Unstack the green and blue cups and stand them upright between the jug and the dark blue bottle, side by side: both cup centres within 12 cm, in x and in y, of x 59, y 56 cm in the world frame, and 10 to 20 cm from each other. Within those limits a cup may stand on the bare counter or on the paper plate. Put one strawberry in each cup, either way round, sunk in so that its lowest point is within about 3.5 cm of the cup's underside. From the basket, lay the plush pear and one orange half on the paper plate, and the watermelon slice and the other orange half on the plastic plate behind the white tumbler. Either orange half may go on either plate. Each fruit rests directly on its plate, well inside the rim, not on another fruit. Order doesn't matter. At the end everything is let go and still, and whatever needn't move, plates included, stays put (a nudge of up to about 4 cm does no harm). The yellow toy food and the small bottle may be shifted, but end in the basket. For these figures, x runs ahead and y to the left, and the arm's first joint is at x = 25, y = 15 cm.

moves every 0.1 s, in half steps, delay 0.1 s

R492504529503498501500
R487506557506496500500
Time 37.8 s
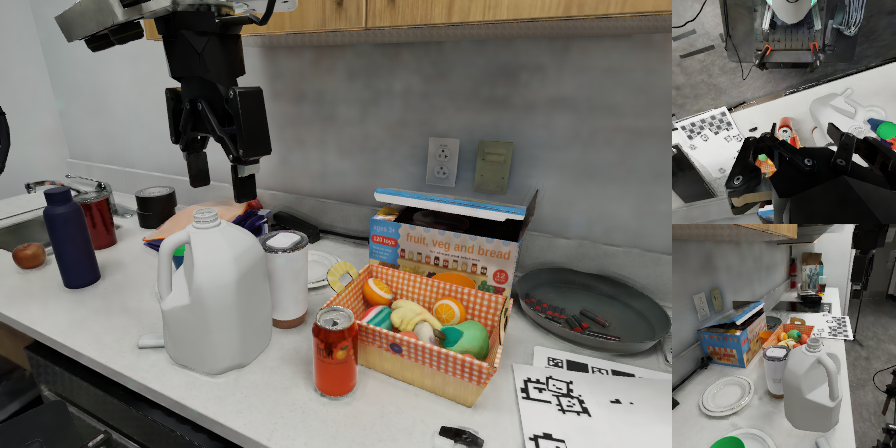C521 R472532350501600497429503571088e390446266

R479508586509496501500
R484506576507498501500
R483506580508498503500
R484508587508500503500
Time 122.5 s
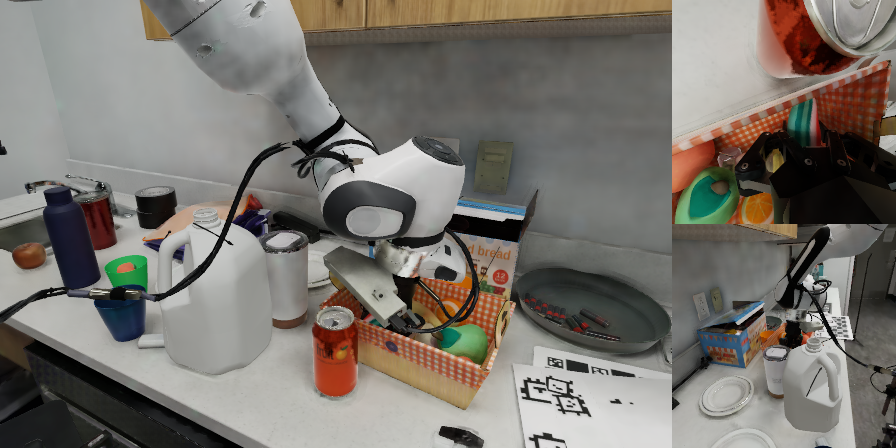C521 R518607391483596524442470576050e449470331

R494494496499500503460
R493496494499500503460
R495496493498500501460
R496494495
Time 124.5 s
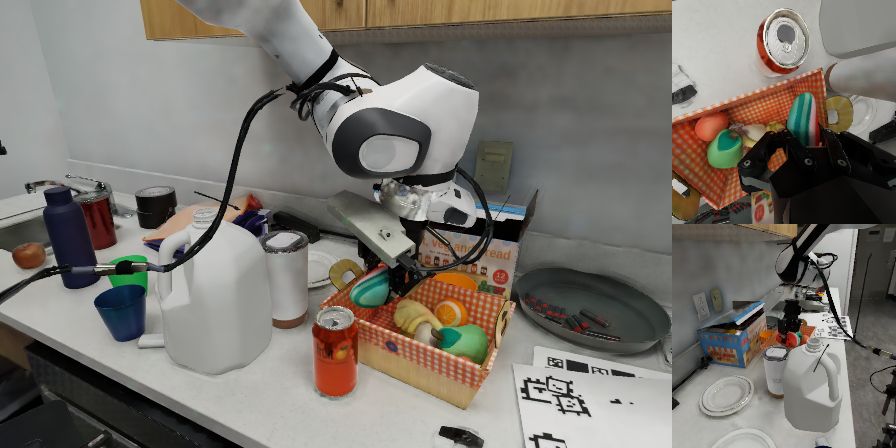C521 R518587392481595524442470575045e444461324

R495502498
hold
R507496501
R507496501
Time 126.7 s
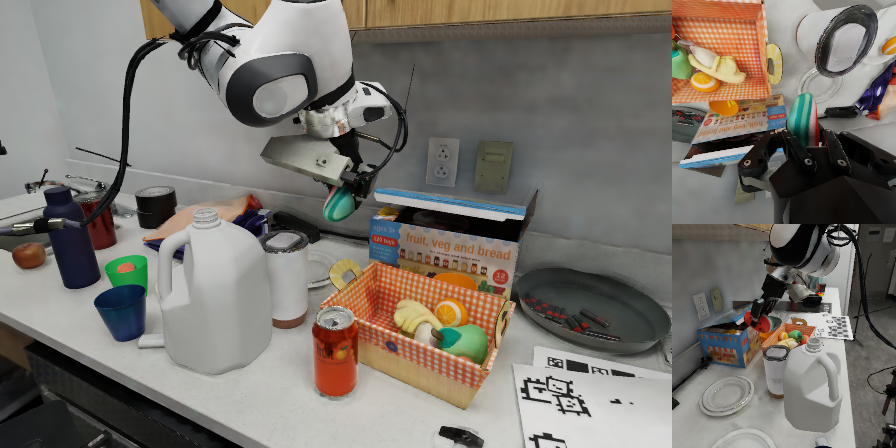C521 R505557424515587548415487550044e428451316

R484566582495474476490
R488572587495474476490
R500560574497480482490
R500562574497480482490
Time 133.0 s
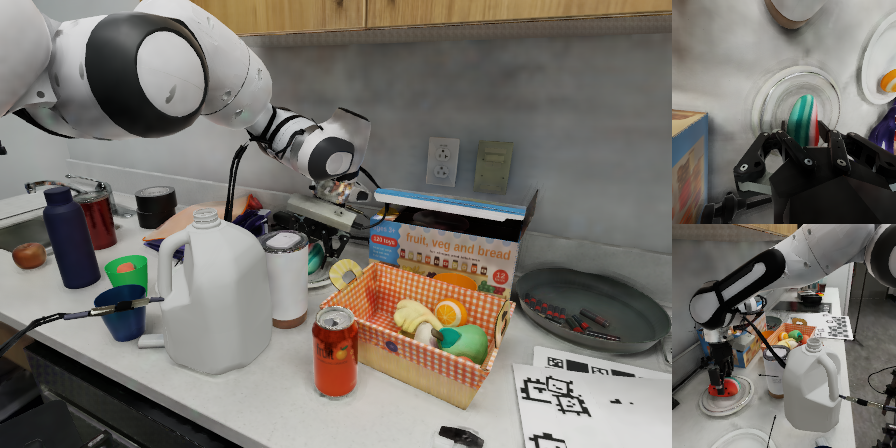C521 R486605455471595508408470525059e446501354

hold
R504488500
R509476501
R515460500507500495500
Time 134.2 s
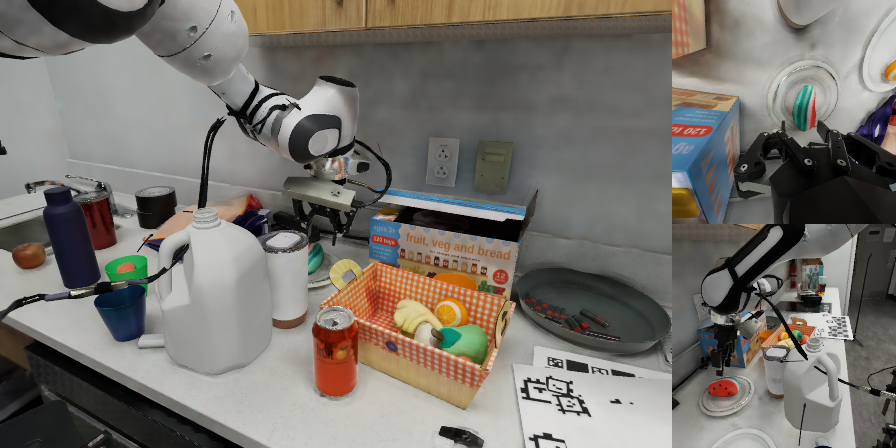C521 R493590453489596525405483527059e440480346

R503448445522502480500
R509446442526502479500
R512444439527502476500
R522446433525504481509
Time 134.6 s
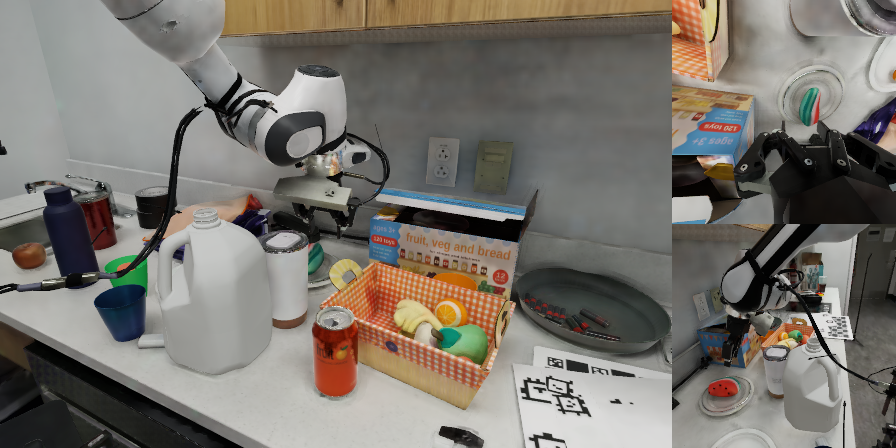C521 R496583446502593536405491529059e436469338

R528448430521508487509
R528456441517508493506
R539464443513510501500
R547472446512512508500
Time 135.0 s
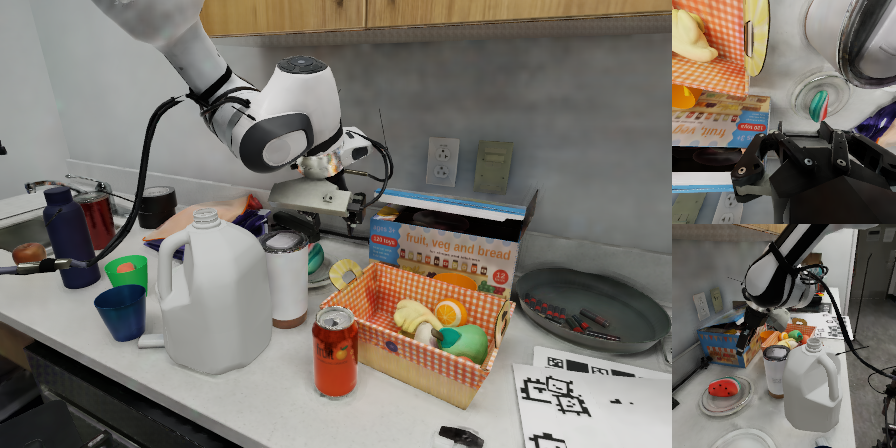C521 R501577436511589544406495534068e434461330

R557478444512514513500
R549482462509510511500
R550486464507510512500
R549488467508510514500
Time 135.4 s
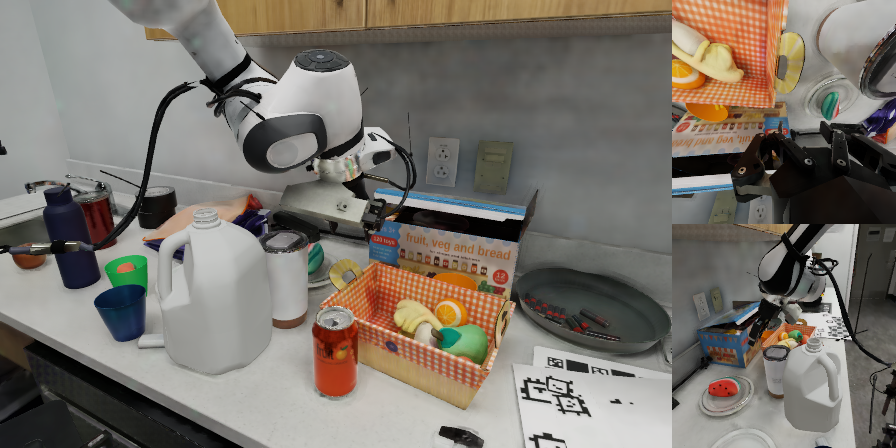C521 R510575425513588546410490543068e436458324

R554488463509512518500
R543488474509508516500
R547492472507508517500
R551494471507508517500
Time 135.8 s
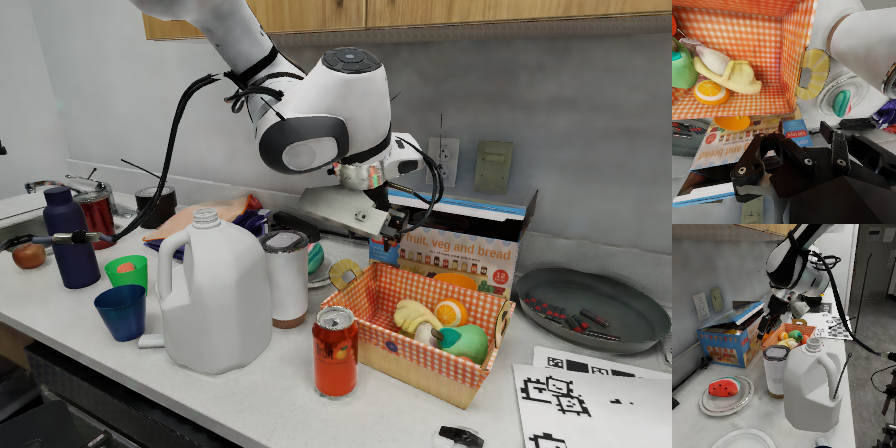C521 R519575415511588547416484551068e439457321

R557498470505508517500
R565502464496504517500
R572504466488500518500
R562502483487498516500
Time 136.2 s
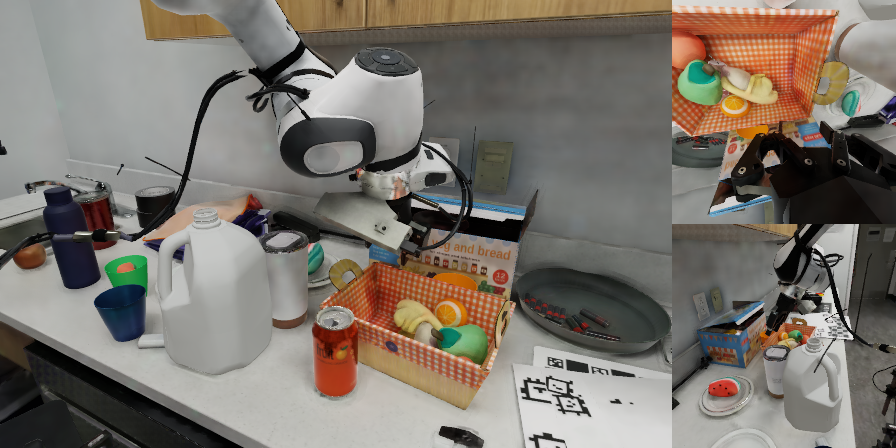C521 R526576405507590544420479556068e442457318

R570512486483498516500
R576524484479498517500
R568526492482498514500
R575530489480498515500
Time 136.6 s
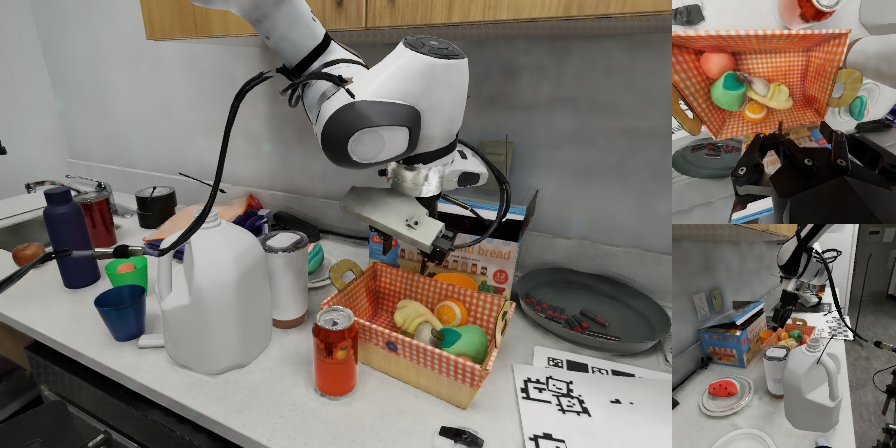C521 R531577399501593537422478558068e445459319

R576532486480498515500
R565526495483498511500
R565526495483498511500
R561524496485496511500
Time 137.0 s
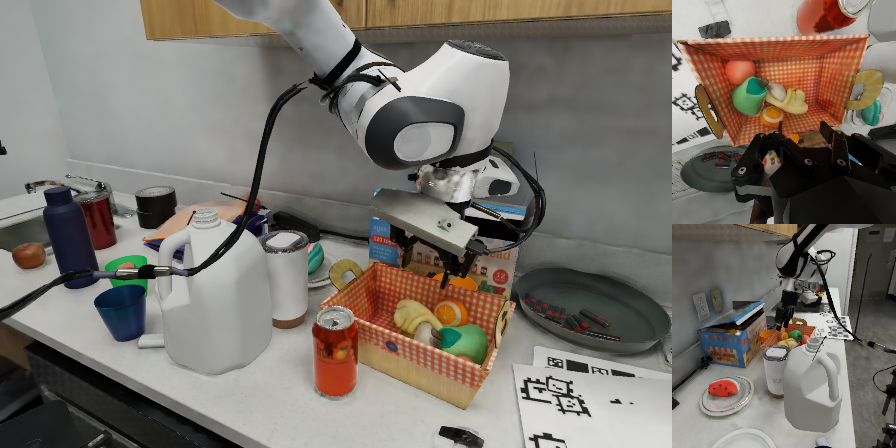C521 R538580393496596528423479561068e450463321

R558522498485496511500
R553518502488498507500
R546518503490498506500
R541516505490498506500
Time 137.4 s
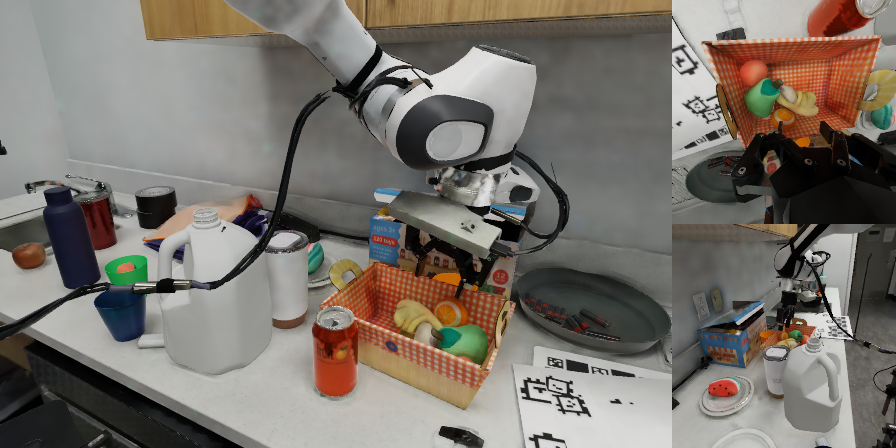C521 R543583390492597522424480562068e454467323

R539514506490496506500
R539512506492496506500
R538512504492498506500
R538514504492498506500
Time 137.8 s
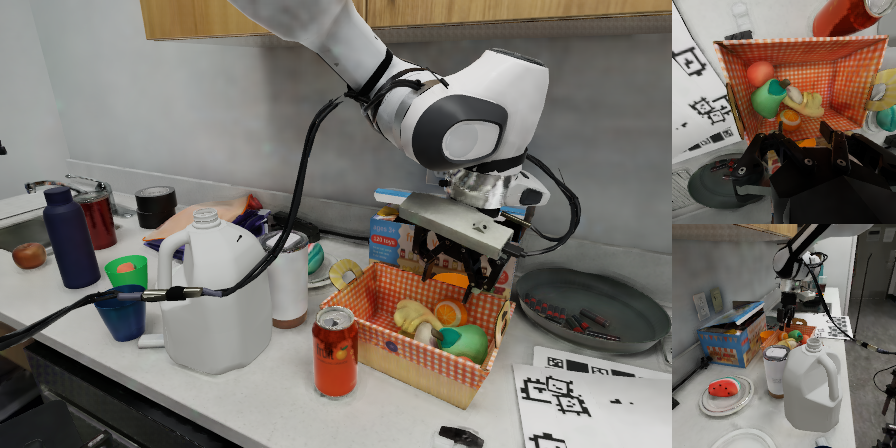C521 R545584388490598519424480562068e456470324

R536512503492498506500
R532510509495498504500
R526508511
R522508512
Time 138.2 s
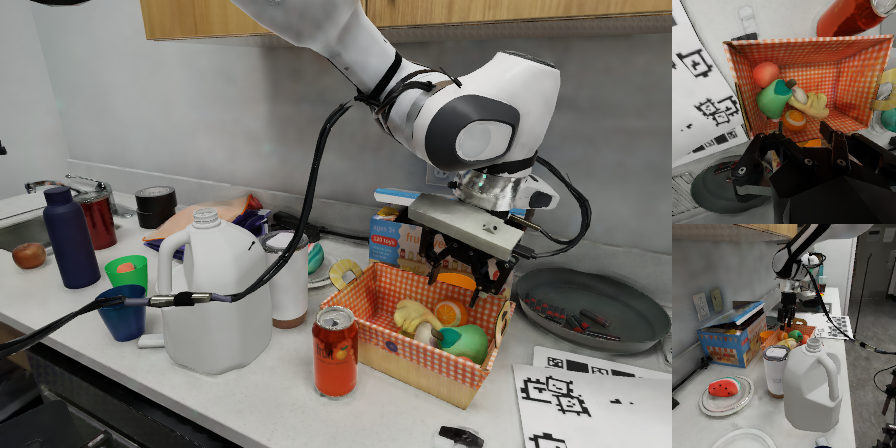C521 R547585387489598517425481563068e458472325

R521506513
R519506514
R519504514
R522502517
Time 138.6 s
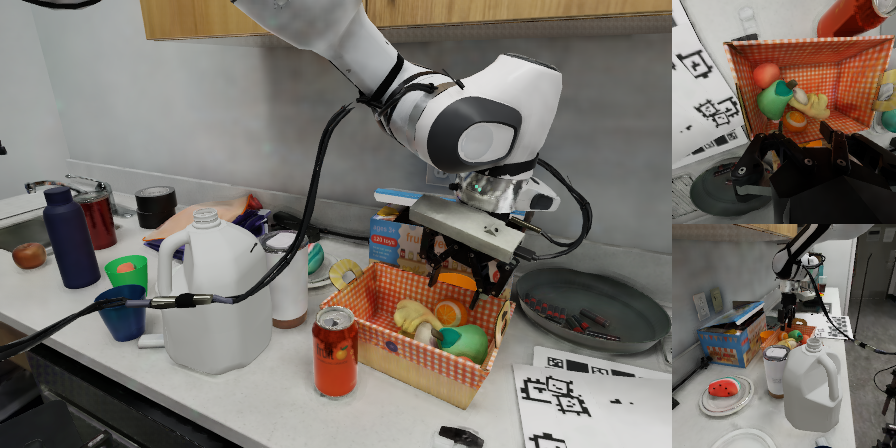C521 R547587386487598515425480563068e459473325

R525494518
R522484521
R516480517
R509480511
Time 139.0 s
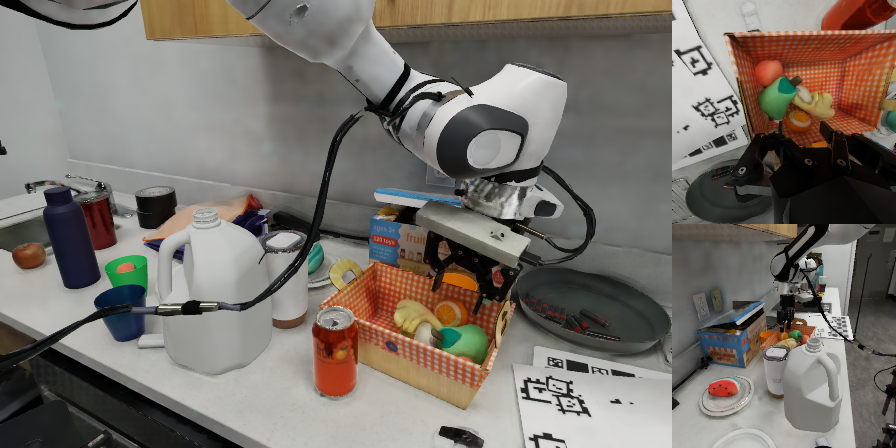C521 R549588387487598515425480563068e461476326

R502488506
R498496501
R495500498
R494500496
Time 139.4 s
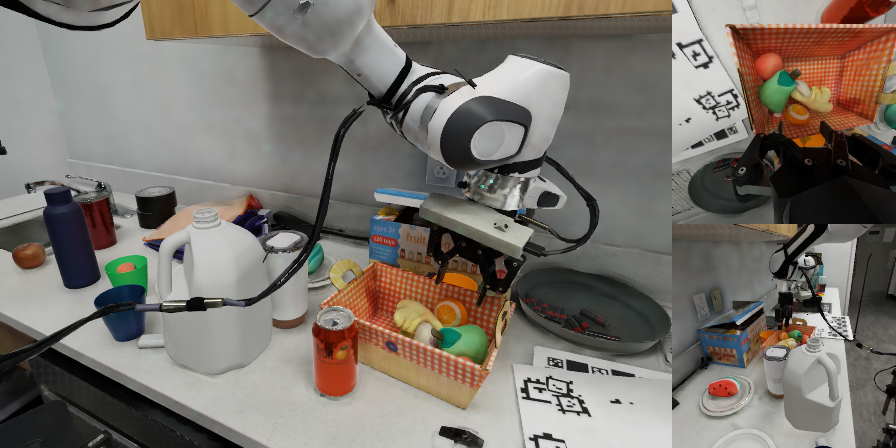C521 R551586389488598515424481563068e461476326

R496500495
R496500495
R496500495
R494500496
R495500498
R495500498
R496498500
hold
R497496499
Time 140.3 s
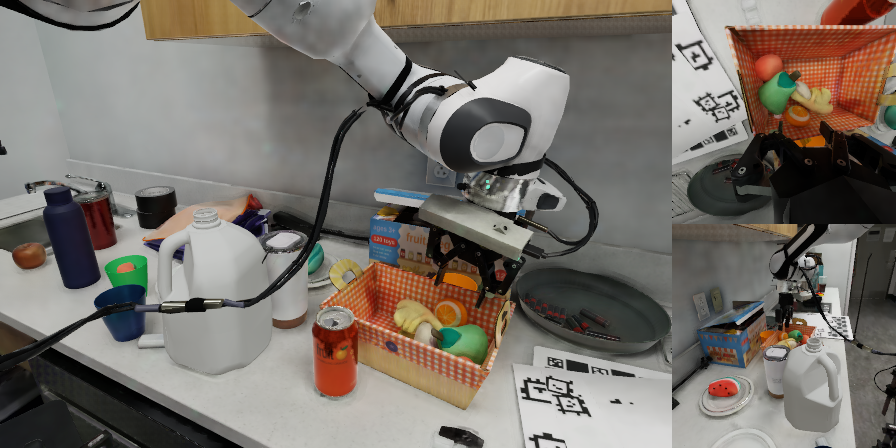C521 R550586389487598515425480563068e461476326

R499496498
hold
hold
hold
hold
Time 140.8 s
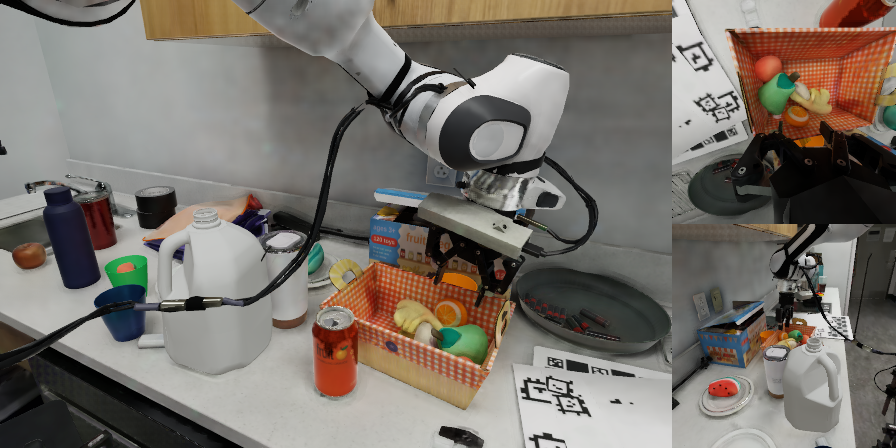C521 R550586388487598515425480563068e461475325

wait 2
R500516504
R498530505500498500500
R494542507
R495550509
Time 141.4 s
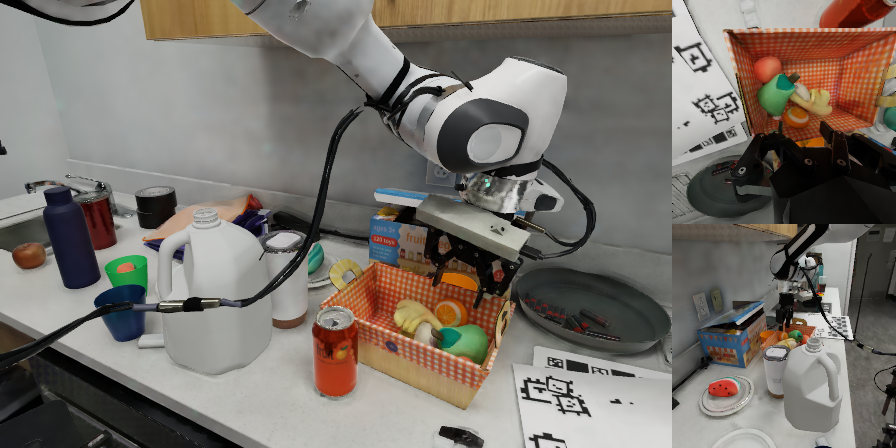C521 R549587388487598515425480563068e461475326

R499554509
R502554510
R502554510
R503552512
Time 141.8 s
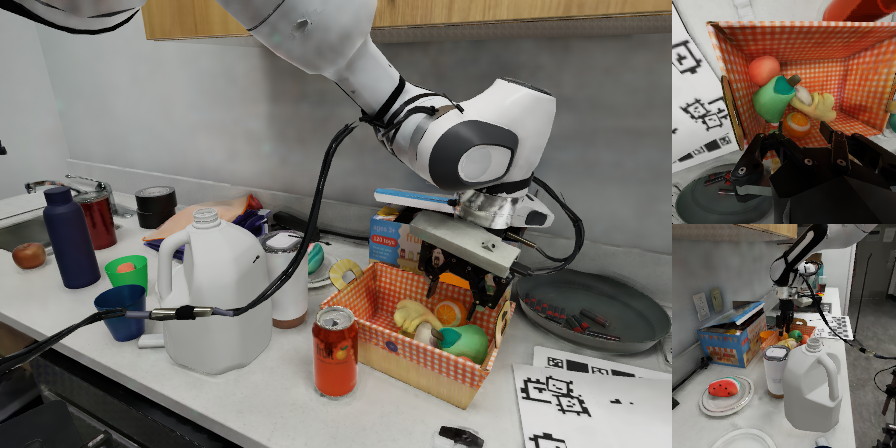C521 R547593389487598515425480563068e461477327

R505538511
R508526510
R509516507
R509512507
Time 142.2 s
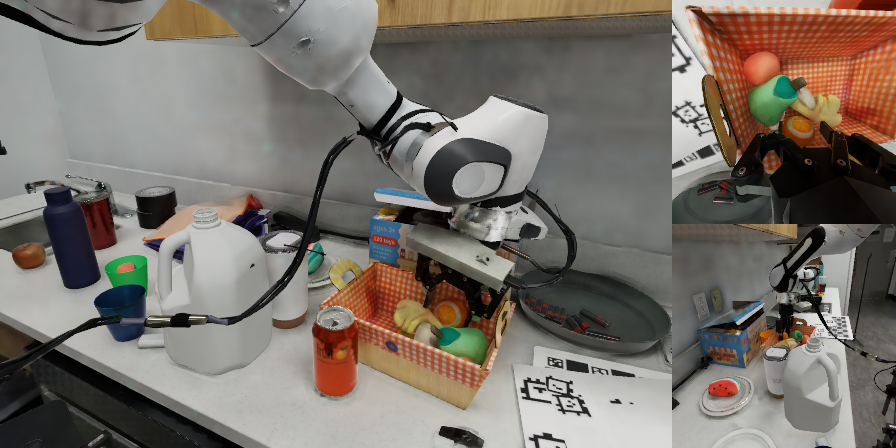C521 R547597389487598514424481563068e462479328

R509510507
R509510507
R509508507
R509504507
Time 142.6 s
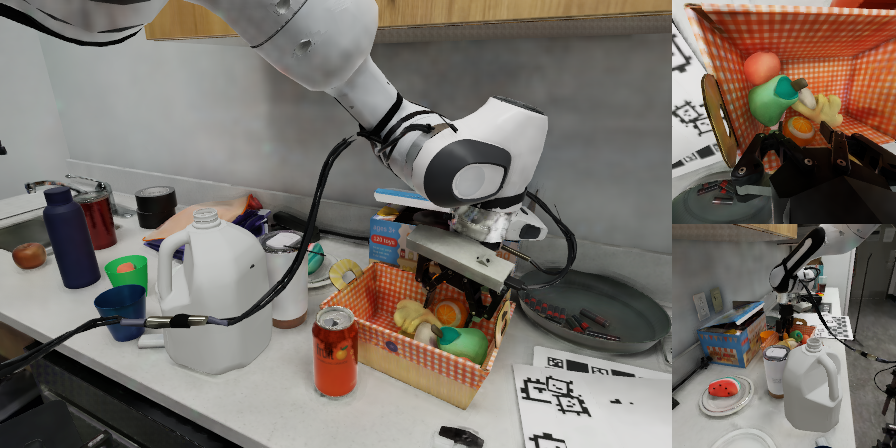C521 R547598389487598514424481562068e462479328

R509502507503498501460
R509498505502498499460
R506498504502498499460
R506498504503500501460
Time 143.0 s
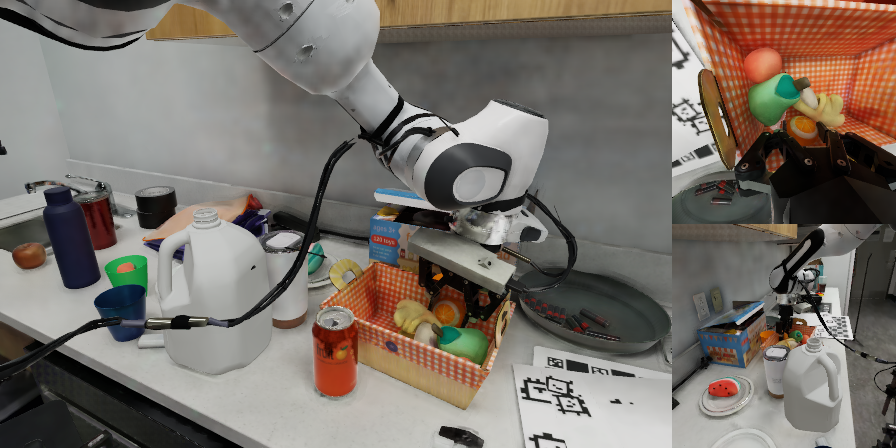C521 R547599390487598515423481561051e462480328

R505498502501500502460
R503498503500500500460
R501498502500500500460
hold
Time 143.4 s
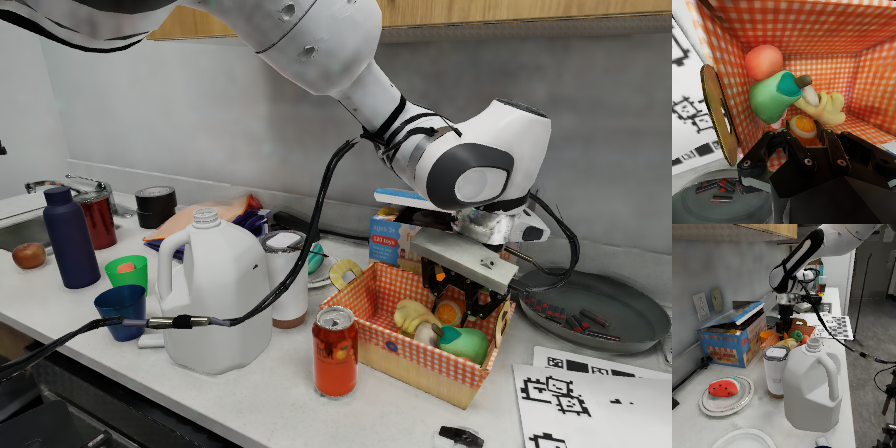C521 R548598390487598515423480561046e463480328

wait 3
R498490501
R498478501
R500468500
R497460499
R497440499506500498490
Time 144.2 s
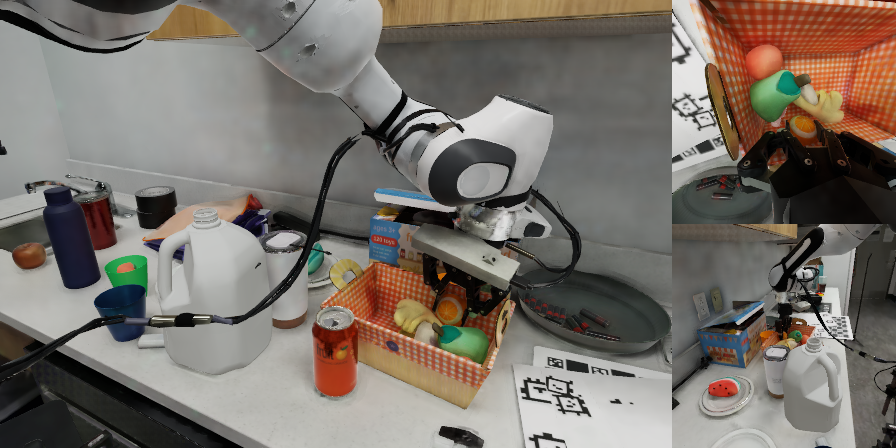C521 R549596391487598516423480561046e462479327

R495420498512500493490
R493400499520500490490
R490388497525502488490
R488412496520502490490
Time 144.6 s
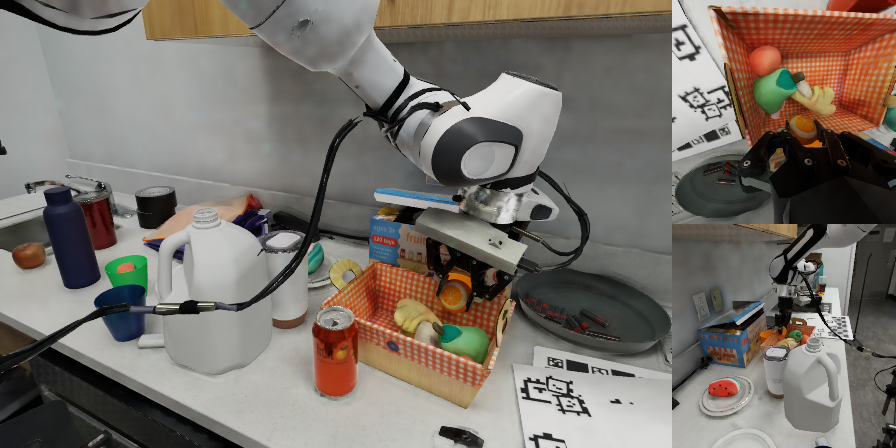C521 R550588391489597520423479560046e461476326

R485442495513502490490
R481472497508502494490
R481494495505500496490
R482500494
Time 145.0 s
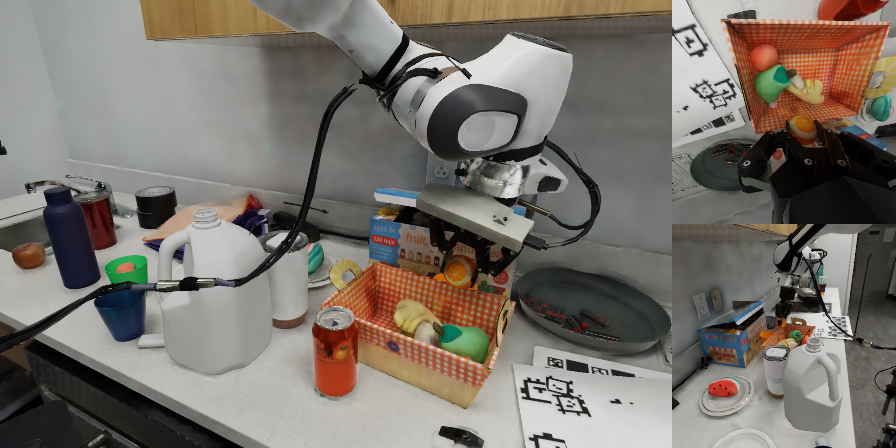C521 R550579391492596526422478559046e458470322

R484500493
R485498491
R486496493
R490498491
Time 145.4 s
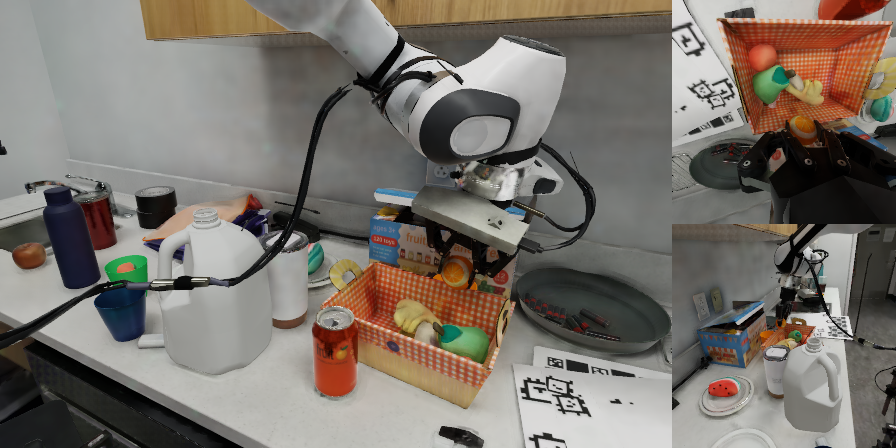C521 R549579391493596527422478558046e457469321

R493500494
R498502496
hold
R504504500
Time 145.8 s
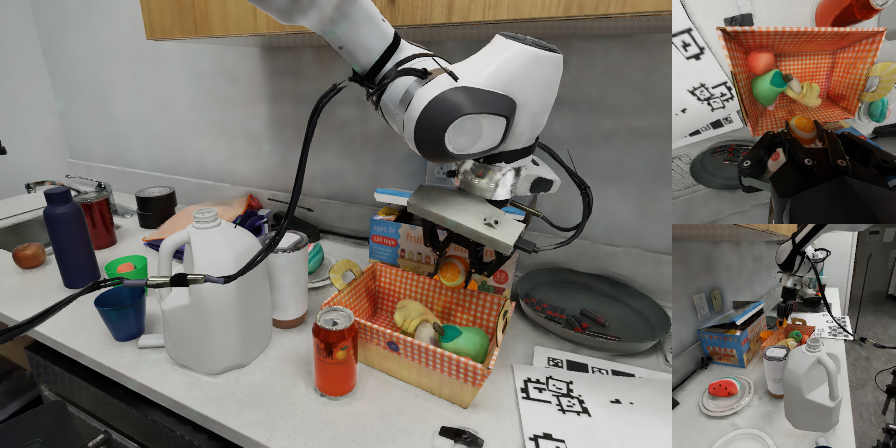C521 R548579391493596528422478559046e456467320

R504502500
R504502500
R504502500
R504502500
R504502500
R503502501
R503502501
R478470520511502495490
R453438539523504493490
R418414558523512488490
R390398563519518483490
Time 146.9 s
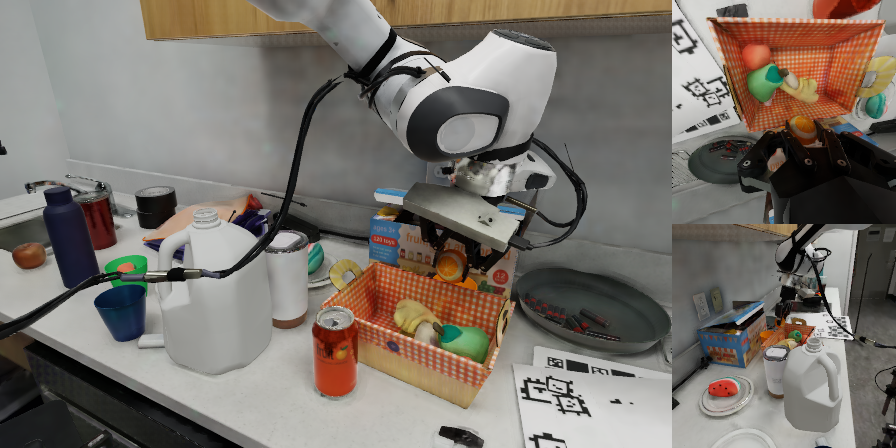C521 R547576394496595532422477558046e454465320

R382402559515522483490
R380418549510522487490
R391436534508522488490
R420458511503518492490
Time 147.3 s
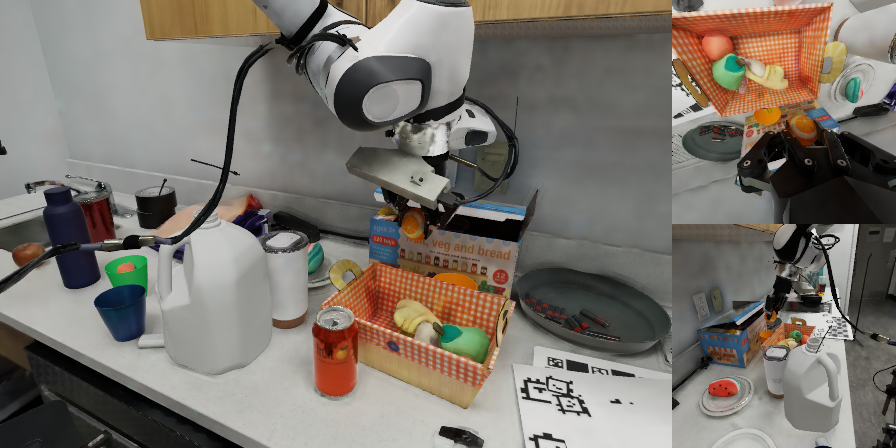C521 R531561408508591541425479563046e441456316

R427468511503520490490
R427472517503520490490
R421472528504522488490
R430476524503518490490
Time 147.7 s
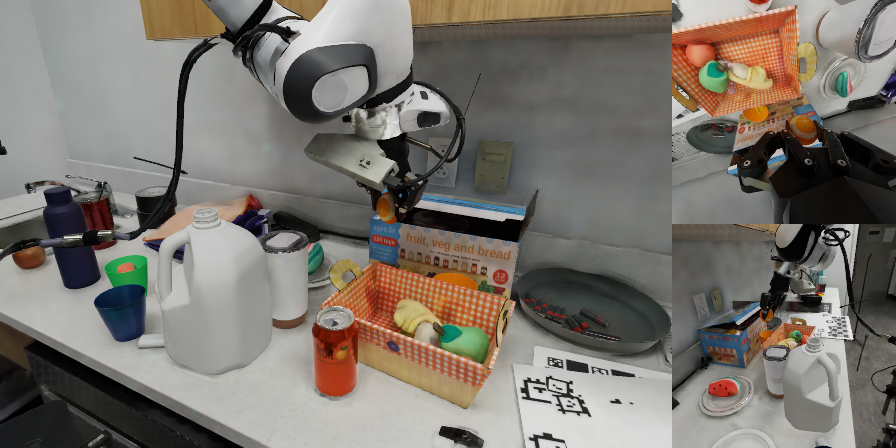C521 R523558411515590541428481567046e435452314

R427484528505516496490
R428490530504514500490
R426494537505514502490
R440496529503512503490
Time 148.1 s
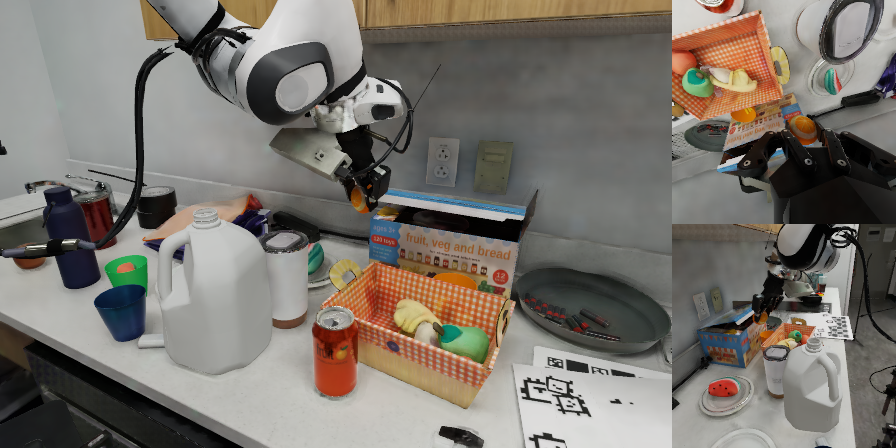C521 R512556418520588542432482571046e430450313

R438506534503512503490
R439514536504512505490
R432522545507512506490
R446522537504510505490
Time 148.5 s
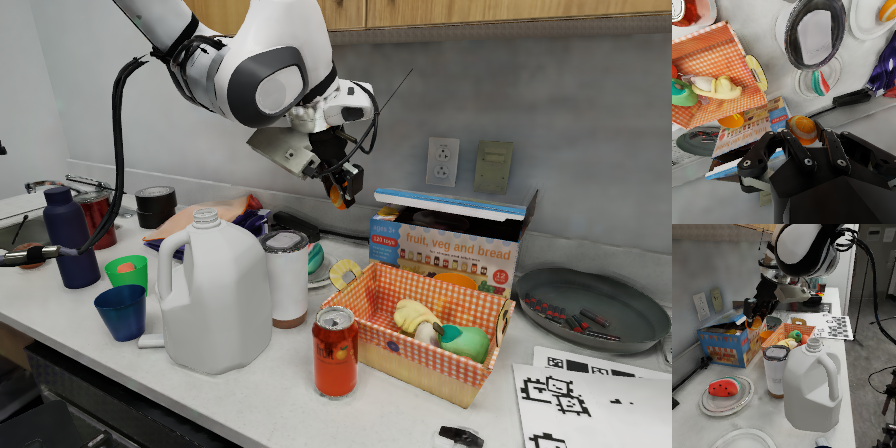C521 R503556425520588543435479573046e428450314

R446530542504510505490
R447534545504510505490
R442540554504510505490
R452534546504510505490
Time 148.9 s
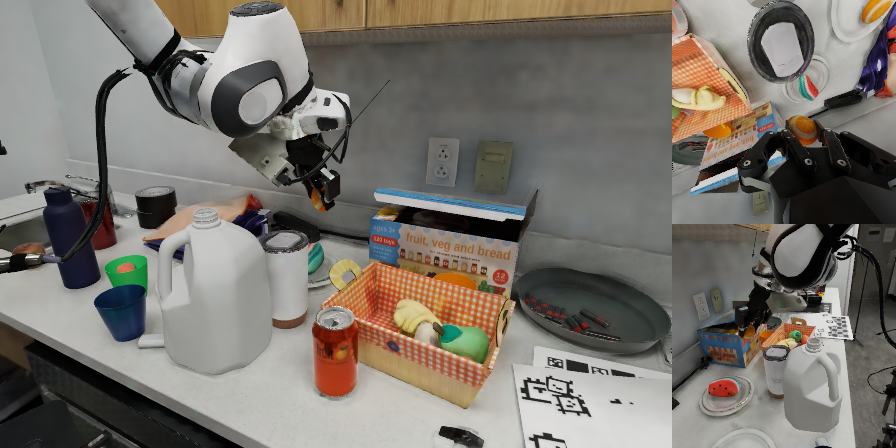C521 R494560432520587545438476574046e426451318

R451536550504510505490
R451534555504510505490
R446536563507510506490
R456530557506508504490
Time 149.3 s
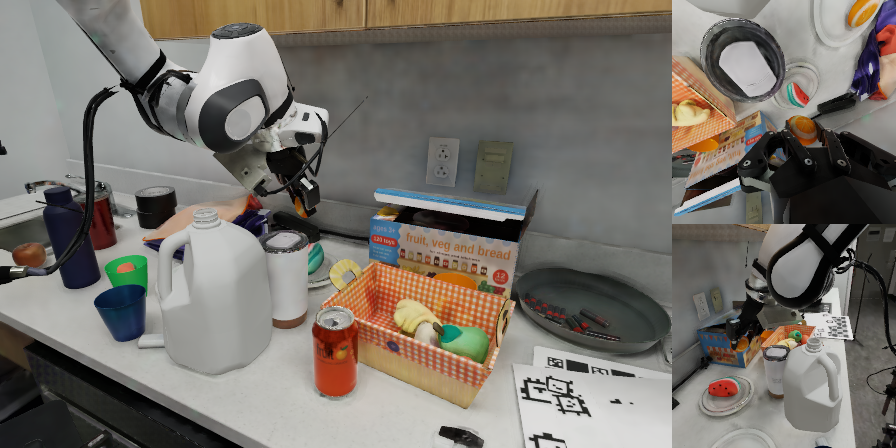C521 R485565438519587546440473576046e425453322

R455532559504510505490
R452534563505510507490
R446536570505510507490
R460530560506510504490
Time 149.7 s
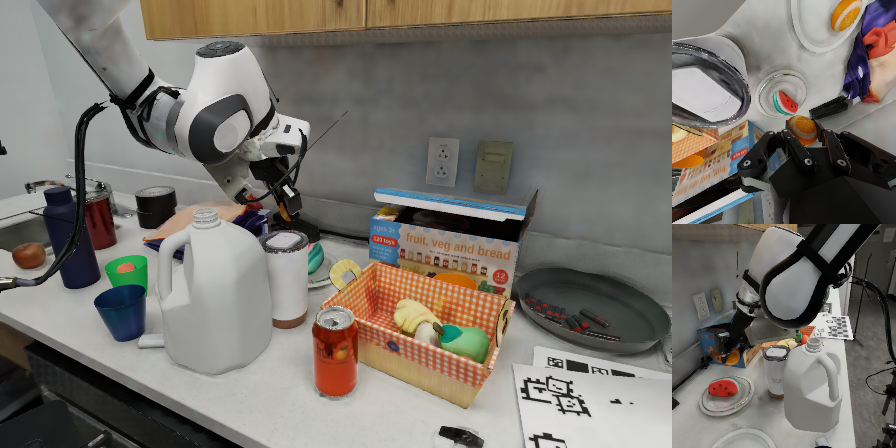C521 R476570445517586548443469576046e424456327

R464540560502512506490
R467548561501514508490
R473546556501514508490
R489544546493518514490
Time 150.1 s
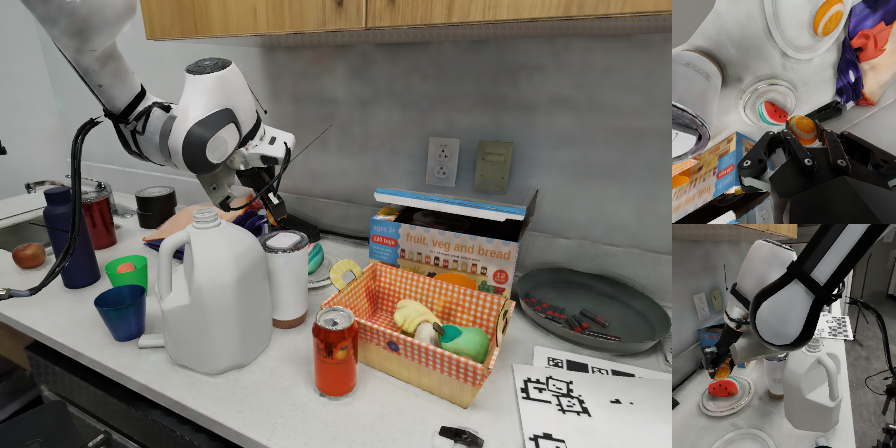C521 R469575452516586548447466578045e423460333

R504540531483522518490
R520538518475524523490
R529534512472526527490
R530536509472526527490
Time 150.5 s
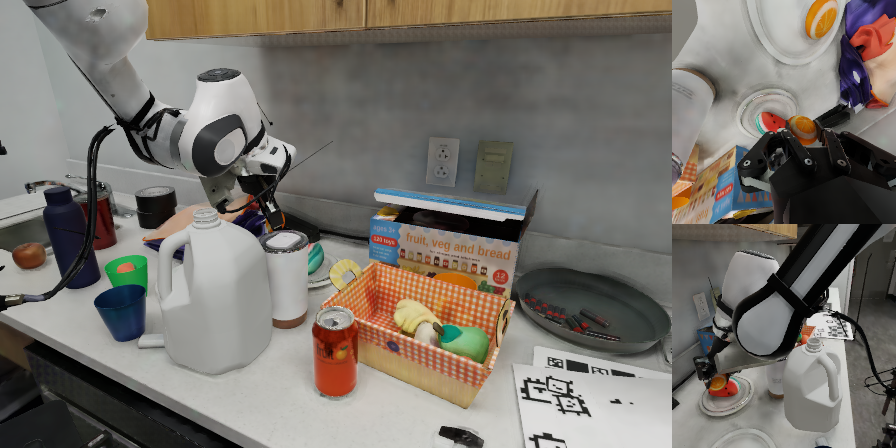C521 R468582455512591540456468584045e423464338

R530540509471526529490
R525546509472526527490
R523550510474524526490
R518550512482518518490
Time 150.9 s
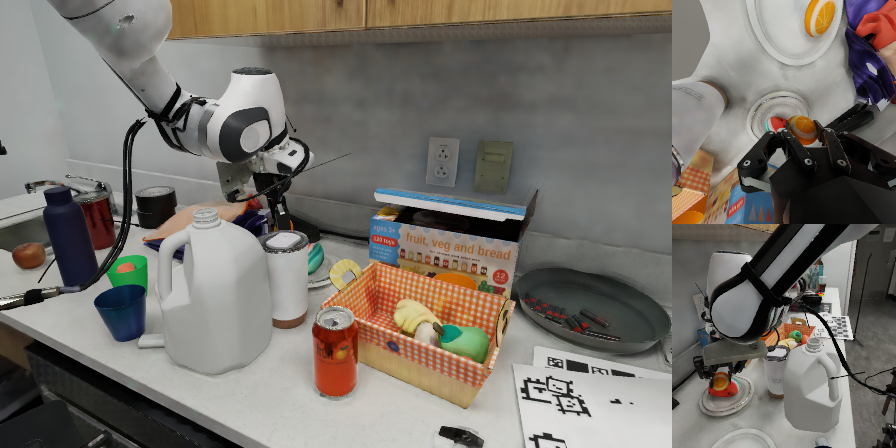C521 R472586453504596526469476592045e426469342

R512546514490512513490
R506540515494508507490
R498526512496506506490
R496520510498506505490
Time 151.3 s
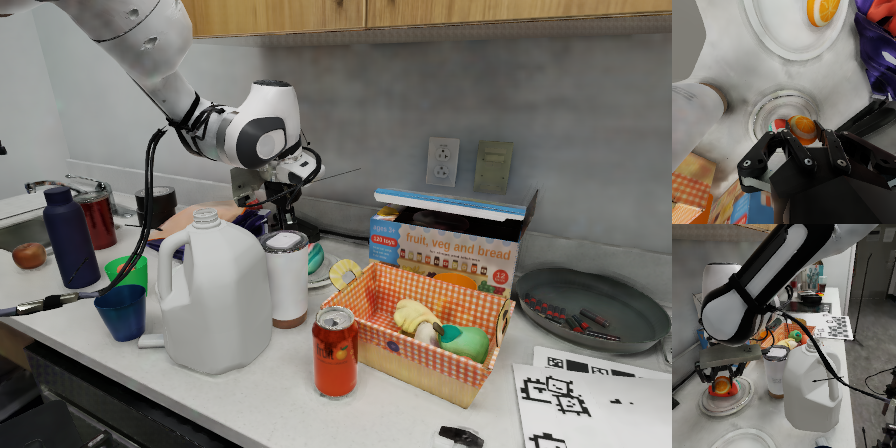C521 R475593454501598521474480594046e428474346

R495516509498506505490
R495518509498506505490
R497520508500506504490
R497522508500506504490
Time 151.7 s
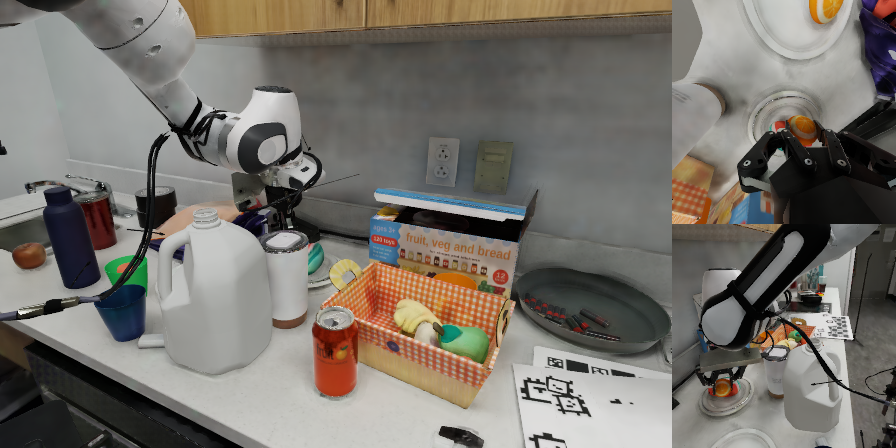C521 R475595454500598520474481595046e429476347

R497516510500506504490
R498510512502506504490
R496506512502506504490
R496504512502506504490
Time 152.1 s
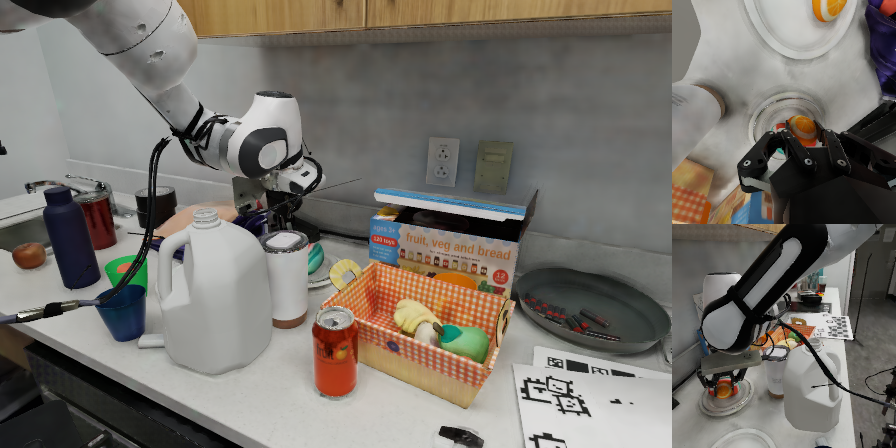C521 R475597453500598519475481595046e429477348

R496502512
R496502512
R497504510
R498504505
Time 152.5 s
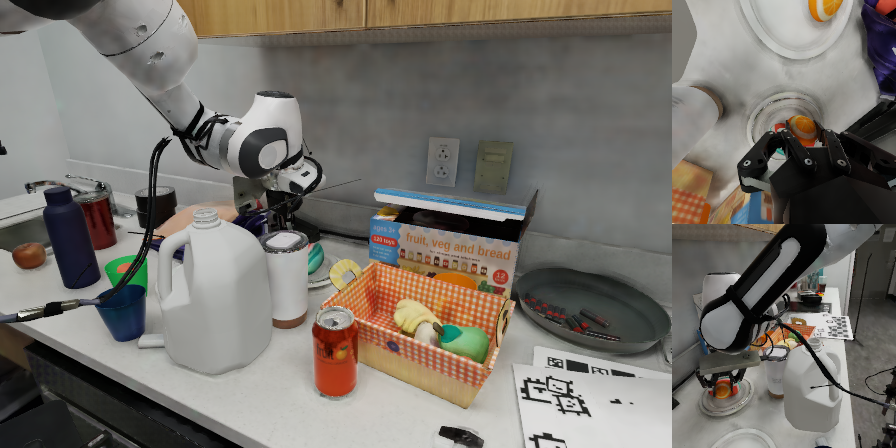C521 R475597454500598520476480595045e429477348

R499504503
hold
hold
hold
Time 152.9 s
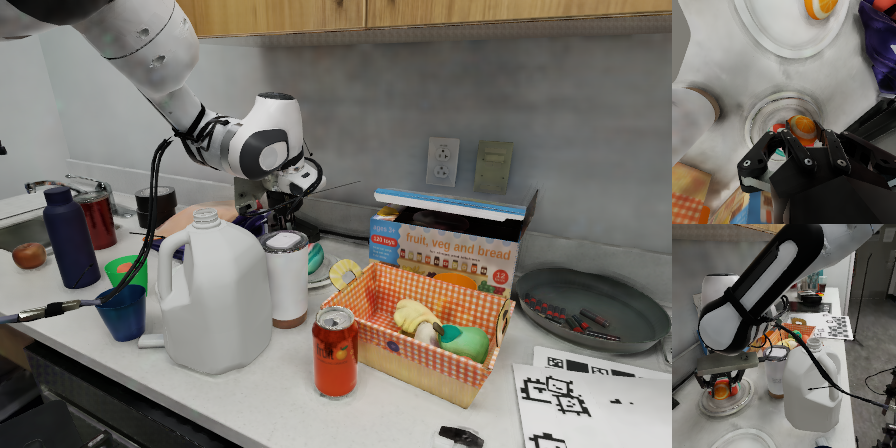C521 R475598455499598521478480595045e429478349

R497498497
R498498496
R498498496
R498498496
R498498496
hold
R498498496500498500523
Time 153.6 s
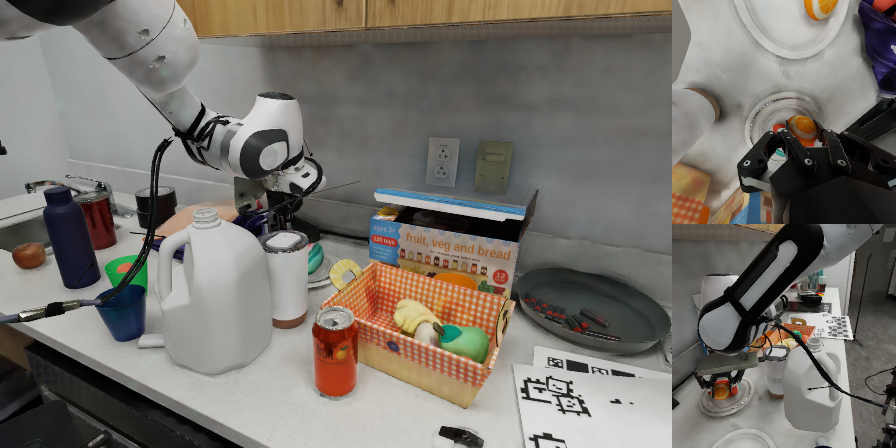C521 R474598455499598520478480595045e429478349

R499498498500498500523
R499498498500498500523
R499498498500498500517
R501498497500498500508
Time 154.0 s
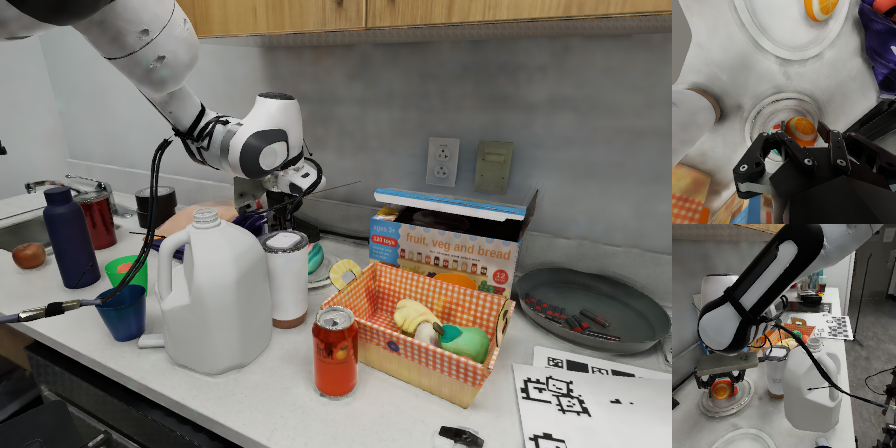C521 R474598455499598520478480595065e429478349

hold
hold
hold
hold
hold
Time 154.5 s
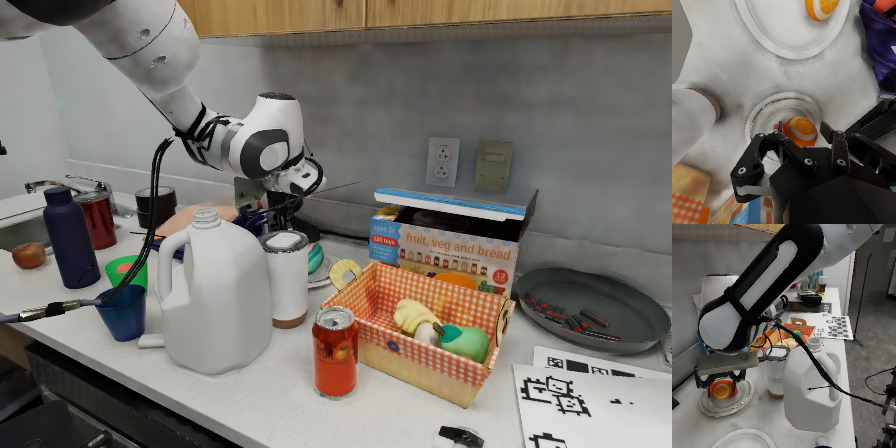C521 R474598455499598520477480595069e429478349

hold
hold
R501484497
R502472495
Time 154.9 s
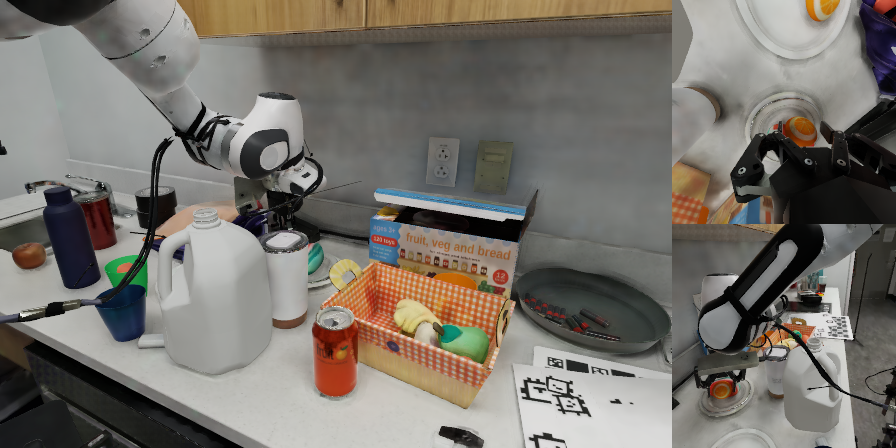C521 R474598455499598520477480595069e429478349

R506440489507502491500
R509416481512500482500
R537418474517500473500
R560432467518502469500
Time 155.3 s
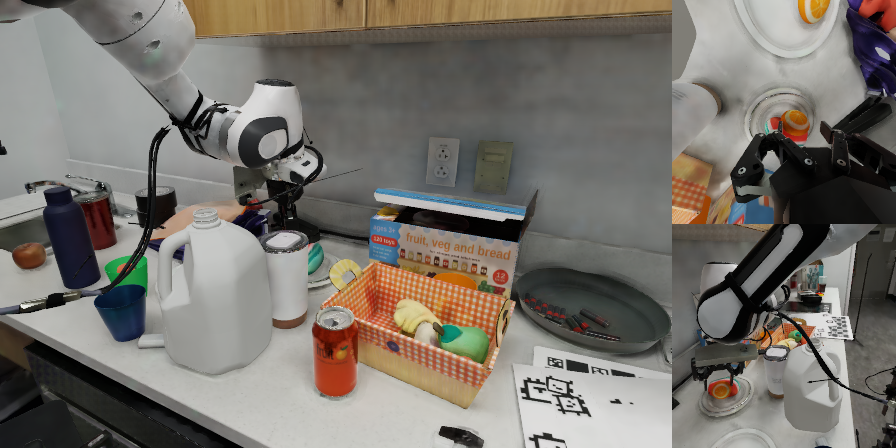C521 R477588456503597525476476594069e428474345

R578450464519502468500
R560476467512500476500
R562482468512500476500
R568480470515500474500
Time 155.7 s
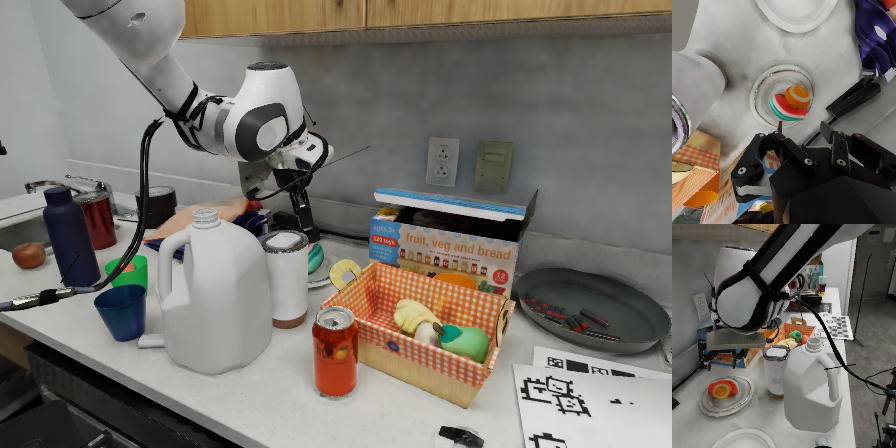C521 R486582453513594532474472592069e427468341

R580472469518500471500
R562478472514498477500
R553472456510500483511
R549466445507500486511
